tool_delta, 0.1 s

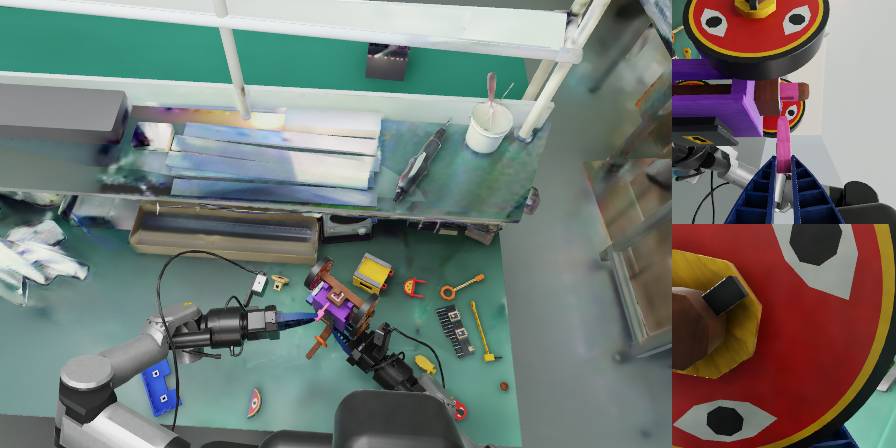R 23 1231 324, -74 -6 67, 53 54 65, 21. L -30 1020 278, 99 0 12, 0 -100 2, 12. Camera 1356, 2 89 45, 100 -2 0

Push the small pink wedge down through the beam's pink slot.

R500500500500500500485 L500502504500499502488
